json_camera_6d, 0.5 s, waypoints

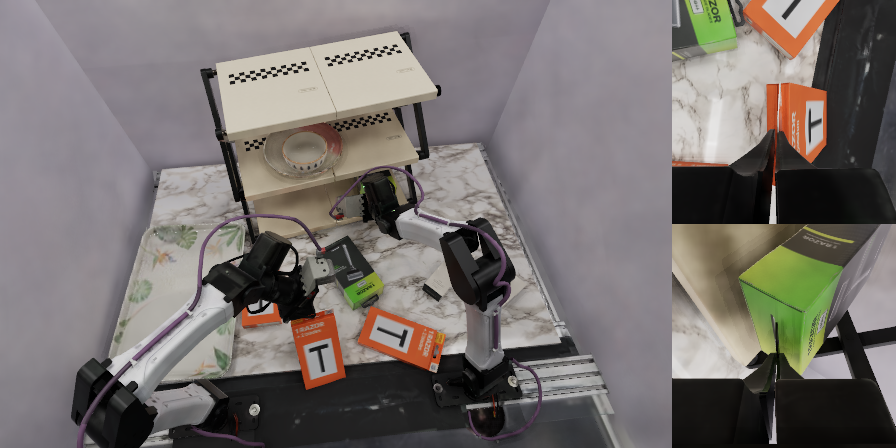R 141 -80 1094, -8 -30 95, -12 -94 -31, 0. L -53 195 835, 73 34 60, 28 65 -71, 2. Camera 962, -2 -55 -83
{"right": {"position": [0.141, -0.080, 1.094], "rotation": [-0.989, 0.139, -0.043, -0.119, -0.942, -0.312], "gripper": 0.000}, "left": {"position": [-0.053, 0.195, 0.835], "rotation": [0.630, -0.679, -0.376, 0.277, 0.649, -0.708], "gripper": 0.002}}

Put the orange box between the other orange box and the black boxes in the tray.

{"right": {"position": [0.141, -0.080, 1.094], "rotation": [-0.989, 0.139, -0.043, -0.119, -0.942, -0.312], "gripper": 0.000}, "left": {"position": [-0.043, 0.195, 0.760], "rotation": [0.651, -0.624, -0.432, 0.321, 0.742, -0.589], "gripper": 0.000}}
